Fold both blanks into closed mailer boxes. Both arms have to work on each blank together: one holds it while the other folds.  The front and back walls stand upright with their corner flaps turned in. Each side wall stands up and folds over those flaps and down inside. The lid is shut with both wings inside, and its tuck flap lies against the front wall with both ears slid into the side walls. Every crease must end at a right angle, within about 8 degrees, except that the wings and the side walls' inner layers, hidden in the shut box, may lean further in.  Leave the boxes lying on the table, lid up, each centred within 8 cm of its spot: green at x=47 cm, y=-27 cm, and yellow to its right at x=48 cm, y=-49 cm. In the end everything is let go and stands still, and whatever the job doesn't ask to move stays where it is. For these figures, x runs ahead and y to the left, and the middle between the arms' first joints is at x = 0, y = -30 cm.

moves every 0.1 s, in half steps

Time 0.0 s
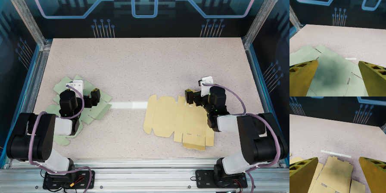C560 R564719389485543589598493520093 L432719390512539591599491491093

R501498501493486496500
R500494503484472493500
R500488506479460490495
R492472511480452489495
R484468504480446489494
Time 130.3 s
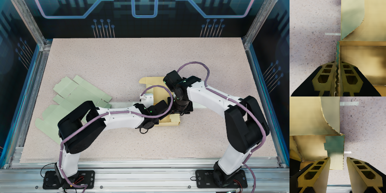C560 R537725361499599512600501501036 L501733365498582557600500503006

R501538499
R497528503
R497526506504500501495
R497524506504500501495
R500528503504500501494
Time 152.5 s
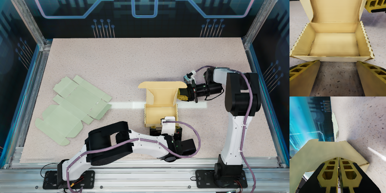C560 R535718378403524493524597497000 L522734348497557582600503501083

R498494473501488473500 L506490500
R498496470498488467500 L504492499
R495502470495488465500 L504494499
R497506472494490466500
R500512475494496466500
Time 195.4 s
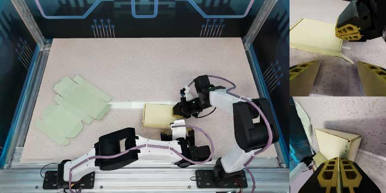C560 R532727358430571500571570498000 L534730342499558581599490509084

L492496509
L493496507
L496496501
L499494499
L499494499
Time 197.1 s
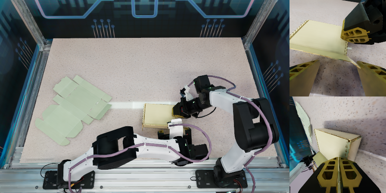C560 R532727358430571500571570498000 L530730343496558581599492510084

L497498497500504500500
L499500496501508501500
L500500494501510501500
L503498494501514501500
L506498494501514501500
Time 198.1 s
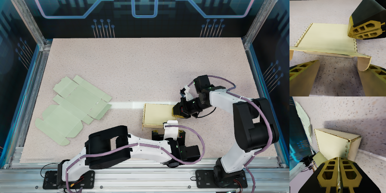C560 R532727358430571500571570498000 L524731342498558581600502501084

L513496498500516500500
L513496498500514497500
L516498496501510496500
L518500496500508494500
L520500497500506494500
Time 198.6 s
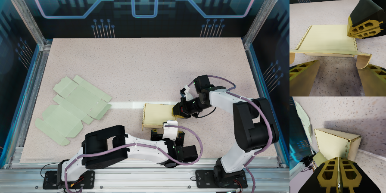C560 R532727358430571500571570498000 L523730342501558582600504496084

L517500497500506494500
L517500497500504494500
L516500496500504494500
L514500497500504494500
L510500498
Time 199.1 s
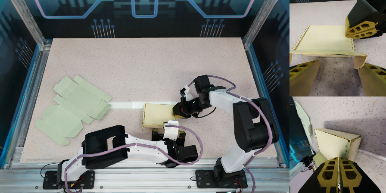C560 R532727358430571500571570498000 L525730342503557582600502495084

L506502497
L503500497
hold
hold
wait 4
L514502494497500500495
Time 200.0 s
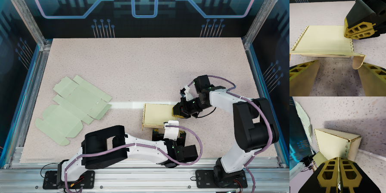C560 R532727358430571500571570498000 L525730342504557582600501494084

L525502491497500500495
L534502488
L537504488
L520520491497498506500
L508534494497496511495
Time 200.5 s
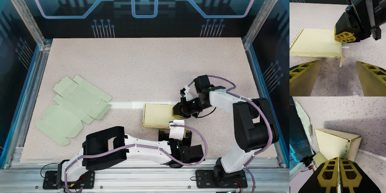C560 R532727358430571500571570498000 L532725341508556582600496493079

L507538496497496511495
L513534496497498511494
L516530496499498510494
L516528496499498510494
L508530497499498510494
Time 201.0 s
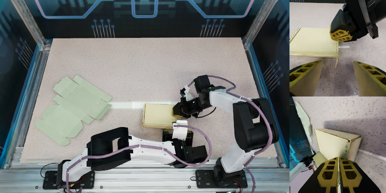C560 R532727358430571500571570498000 L535726341507557582600497493068

L500530497499498510494
L497532497499498510494
L497532497499498510494
L497532497499498510494
L497530497499498510494
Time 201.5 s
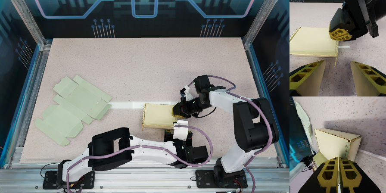C560 R532727358430571500571570498000 L535727341506557582600498494057

L496526499499498507494
L496516499499498504494
L500502500500498500494
L503498500500500500494
L503498500500500500494
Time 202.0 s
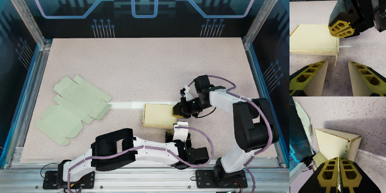C560 R532727358430571500571570498000 L534730341504558582600501494046

L500502500500500500494
L500502500500500500495
hold
hold
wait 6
L500500500500500500495
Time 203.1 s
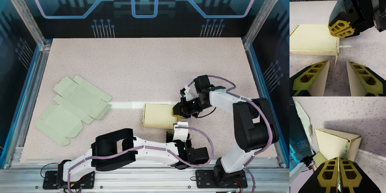C560 R532727358430571500571570498000 L534730341504558581600501495039

L500500500500500500495
L500500500500500500494
L500500500500500500494
L500500500500500500495
hold
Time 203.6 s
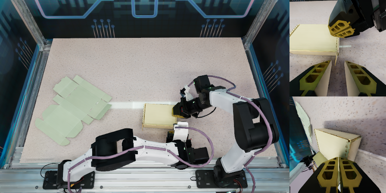C560 R532727358430571500571570498000 L534730341504558581600501494030

hold
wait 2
L500500500500500500495
L500502500500500500495
L500502500500500500494
L500500500500500500494
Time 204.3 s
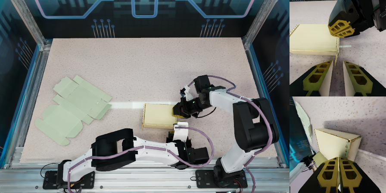C560 R532727358430571500571570498000 L534730340504558581600501494022

L500500500500500500495
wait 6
L501500501
hold
L503500500
L504500501
L506500500
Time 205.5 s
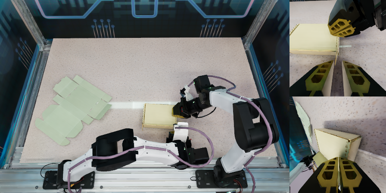C560 R532727358430571500571570498000 L534730340504558581600501494019

L506498500
L506496500
L503496500
L504496499
hold
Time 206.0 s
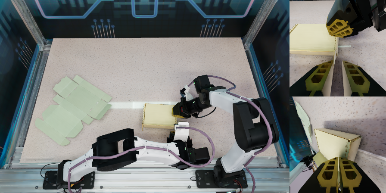C560 R532727358430571500571570498000 L535730341504558582600500494019

hold
hold
hold
hold
hold
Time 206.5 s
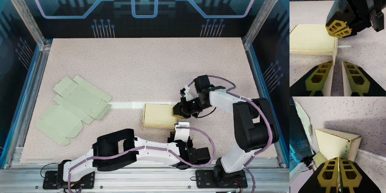C560 R532727358430571500571570498000 L536730340504558582600500494019

hold
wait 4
L501500501
hold
L503500500
hold
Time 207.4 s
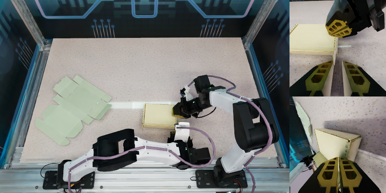C560 R532727358430571500571570498000 L536730340504558581600501494019

hold
hold
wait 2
L497500500500500500507
L494500497500500500507
L493490473500500500512
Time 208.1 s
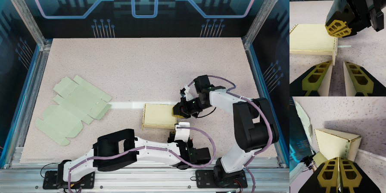C560 R532727358430571500571570498000 L536730340504558581600501494025

L488480449500500500509
L480464441500500500519
L474442447501500499514
L440418481493496496525
L408396511483494495519
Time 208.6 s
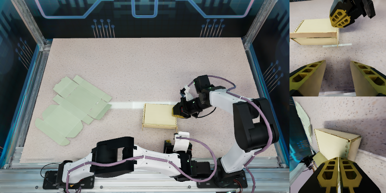C560 R532727358430571500571570498000 L532727329504560580600504492060

L399396535477496495520
L409416553479496496511
L424448557479498502506
L444480540485502507500
L461496532486506506500
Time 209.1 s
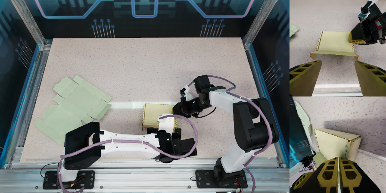C560 R532727358430571500571570498000 L518714338503568574600500496076

L471496530490506504500
L475492534493504499500
L481486537496504496500
L486482531497504492500
L492480526498504490500
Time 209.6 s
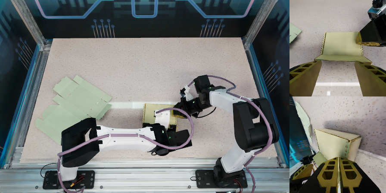C560 R532727358430571500571570498000 L514716343499571571600506495076

L497486520498502490500
L497492517498502490500
L499498516498502490500
L496500516498502490500
L497496514500502492500
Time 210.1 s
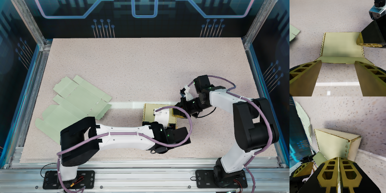C560 R532727358430571500571570498000 L514717345500571570600505494076

L499492513500500492500
L499488510501500490500
L499488510500500492500
L499490510500500492500
L499488510500500492500
L497488509500500492500
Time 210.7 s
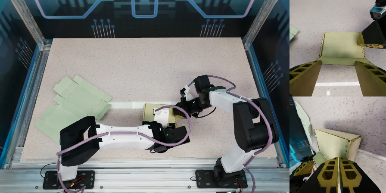C560 R532727358430571500571570498000 L513717345501572570600504494076

L499488507501500493500
L503488503
L503494500
hold
hold
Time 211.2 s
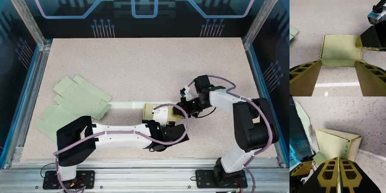C560 R532727358430571500571570498000 L514716346503571570600501494076

hold
L499510499
R500502500 L497518497
L497522492
R500504500 L500524486
R500504500 L504522482
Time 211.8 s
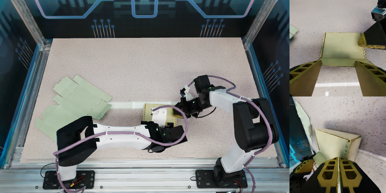C560 R532727358430571500571570498000 L512718346503571570600502494076

R500506500 L503524480
R500506500 L504526479
R501506499 L505528480
R501506499 L506524486
R501506499 L504524487
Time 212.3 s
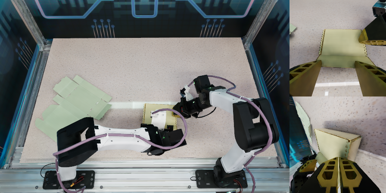C560 R532727358430571500571570498000 L512720344504571570600501494076

R500506497 L504530487
R500506497 L503532486
R500506497 L503532489
R501506499 L503530489
R501506499 L503528491
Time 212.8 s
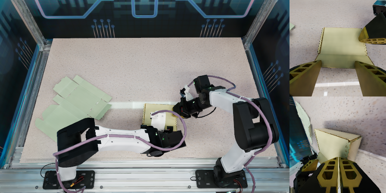C560 R532727358430571500571570498000 L512721343505571570600499494076

R500504497 L503526491
R500504497 L500526492
R500504497 L500526492
R500504497 L500526492
R500504497 L499522493
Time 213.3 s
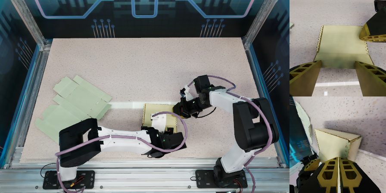C560 R532727358430571500571570498000 L513724342504572570600500494076

R501504499 L500512497
R501504499
R501504499 L499498504
R500504497 L499496504
R500504497 L500496503
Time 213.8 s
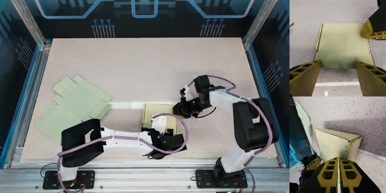C560 R532727358430571500571570498000 L513725342503571570600501495076

R500504497
R500504497
R500504497
R501504499
R501504499 L501504499
R500504497 L501508499
R500504497 L501510499
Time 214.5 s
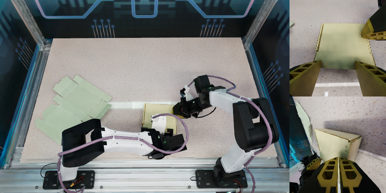C560 R532727358430571500571570498000 L512725342502571570600502495076

R500504497 L501510499
R501504499 L501512499
R500504497 L501514499
R500504497 L500516500
R500504497 L499516501
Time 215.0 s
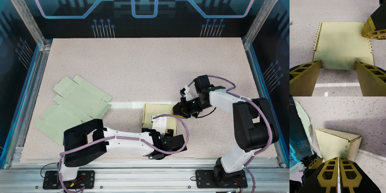C560 R532727358430571500571570498000 L513727342503571570600501495076

R501504499 L499514501
R501504499 L497514503
R500504497 L497512503
R500504497 L496508501
R500504497 L496506501
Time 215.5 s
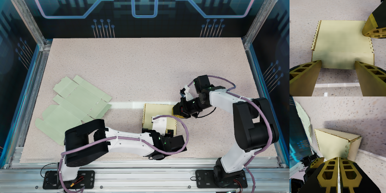C560 R532727358430571500571570498000 L513728342503571571600501495076

R501504499 L496506501
R500504497 L496506501
R500504497 L496504501
R500504497 L497502503
R501504499
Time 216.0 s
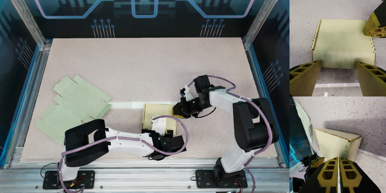C560 R532727358430571500571570498000 L513729342503571570600501495076

R501504499
R500504497
R500504497
R500504497
R501504499
R500504497 L499502501
R500504497 L497506503500502500500
R500504497 L499508504
R501504499 L500508506
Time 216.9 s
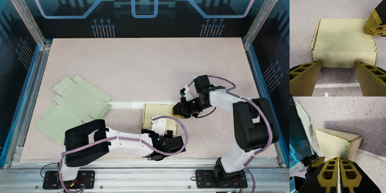C560 R532727358430571500571570498000 L513730342504571571600501494076

R501504499 L500508508
R500504497 L500510508
R500504497 L499510510
R500504497 L500510508
R501504499 L500510508
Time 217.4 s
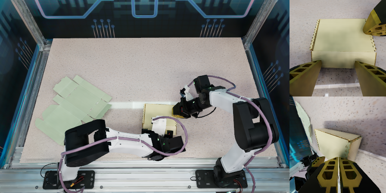C560 R532727358430571500571570498000 L513730342504570571600501493076

R500504497 L499510507
R500504497 L499510507
R500504497 L499510507
R501504499 L499510507
R501504499 L499508507
R501504499 L499508507
R500504497 L499508507
R500504497 L499508507
R500504497 L499508507
R500504497 L499508507
R500504497 L499508507
R500504497 L499508507
R501504499 L499508507
R501504499 L497508506
R500504497 L499510507
R500504497 L499512507
R500504497 L499514510
R501504499 L499516510
R500504497 L499518513
R500504497 L499520513
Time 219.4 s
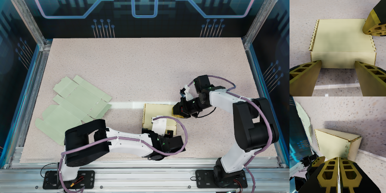C560 R532727358429571501571571499000 L513730343505570571600501492076

R500504497 L497518511
R501506496 L497518511
R501504496 L496518510
R501504496 L497518509
R501504496 L497518509
R500504494 L497518509
R500504494 L496518510
R500504494 L496518510
R501504496 L497518509
R501504496 L497518509
R501504496 L497518509
R501504496 L497518509
R501504496 L496518510
R500504494 L496508504
R500504494 L497496500
R500504494 L497486494
R501504496 L496476487
R501504496 L494464477
R501504496 L498452467
R501504496 L525454457493510507495
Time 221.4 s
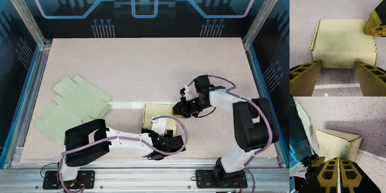C560 R532727359429571501571571499000 L513730343504570571600501494076

R500504494 L555458453492524514495
R500504494 L560462456492526511494
R500504494 L566480450490534518494
R501504496 L562492446488538527494
R501504496 L553490451489534523494
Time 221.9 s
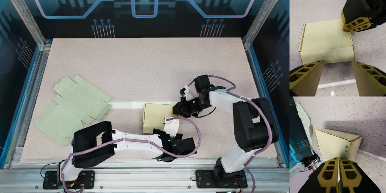C560 R532727359429571501571571499000 L523727339507572568598507482065

R501504496 L559488451487536521494
R501504496 L552488453487536521494
R500504494 L558488456489536520494
R500504494 L548496460490534518494
R500504494 L536500466490530518494
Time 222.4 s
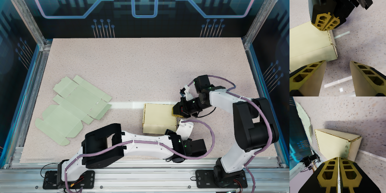C560 R532727359429571501571571499000 L534728336512576564592515464054

R501504496 L528500471490526516494
R501504496 L527498476492522511494
R501504496 L521494479493518510494
R501504496 L524490479493516507500
R501504496 L525490480494516506500
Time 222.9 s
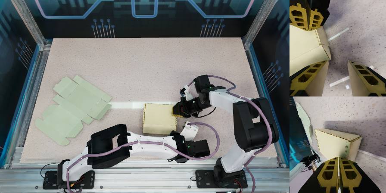C560 R532727359429571501571571499000 L538732335512579560586521454044

R500504494 L524490481493514504500
R500504494 L520488483494512503500
R500504494 L515484484494508503500
R501504496 L513482484494506500500
R501504496 L513482484494506500500
